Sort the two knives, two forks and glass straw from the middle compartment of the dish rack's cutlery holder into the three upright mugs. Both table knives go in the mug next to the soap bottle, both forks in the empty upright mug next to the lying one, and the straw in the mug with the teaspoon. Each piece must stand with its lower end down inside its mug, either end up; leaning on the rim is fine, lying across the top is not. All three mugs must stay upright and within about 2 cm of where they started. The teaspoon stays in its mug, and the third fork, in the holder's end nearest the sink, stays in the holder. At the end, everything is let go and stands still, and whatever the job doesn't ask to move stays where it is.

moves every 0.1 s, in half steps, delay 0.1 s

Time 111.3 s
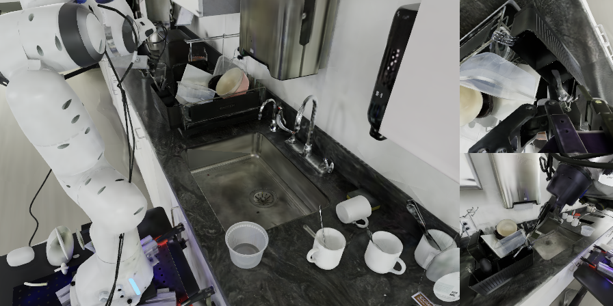C536 R423621541513586550402504517022e416545393

R494494499
R494496503
R492496503
R492494503
R492496503
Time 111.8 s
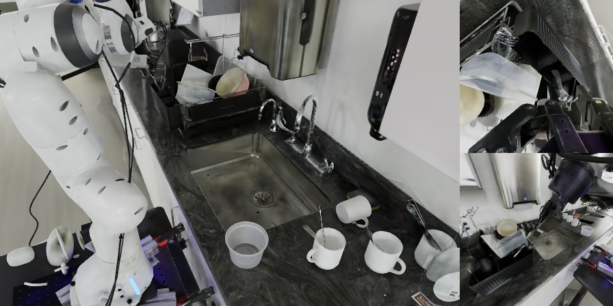C536 R423620541512586550401505517022e415545392

R495496505
R497496504
R499498504
R500498504
R500498504
R500498504
R499498504
R499498504
R499498504
hold
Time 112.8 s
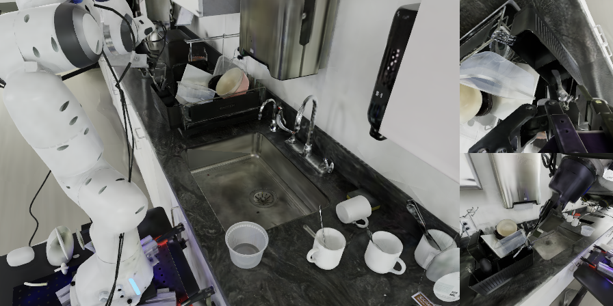C536 R423620541512586550401504516022e415545392

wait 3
R499488492500504500490
R500476484498506500490
R510454454498514502490
R521436423496522502490
R548432385494532501490
